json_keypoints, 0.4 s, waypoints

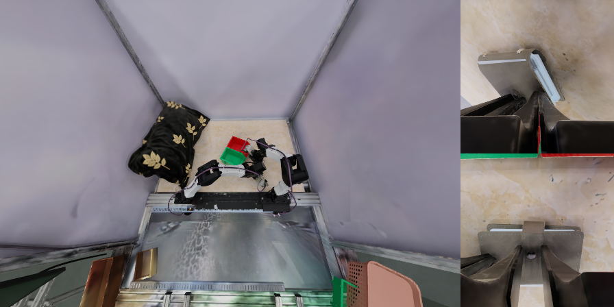R 279 -190 38, 18 38 -91, 89 -45 -2, 19. L 222 -186 33, 32 -45 -83, -46 70 -55, 0. Camera -165 -26 972, 49 3 -87, 0 -100 -4
{"right": {"points": [258.3, -235.4, 147.0, 261.8, -180.9, 38.4, 297.0, -198.6, 37.8]}, "left": {"points": [182.9, -132.9, 133.6, 217.1, -179.4, 27.9, 226.3, -193.3, 38.9]}}

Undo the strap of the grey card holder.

{"right": {"points": [253.3, -240.5, 147.8, 264.4, -194.3, 37.1, 282.1, -203.5, 36.9]}, "left": {"points": [181.0, -132.0, 127.4, 216.0, -178.5, 22.0, 225.3, -192.4, 33.1]}}
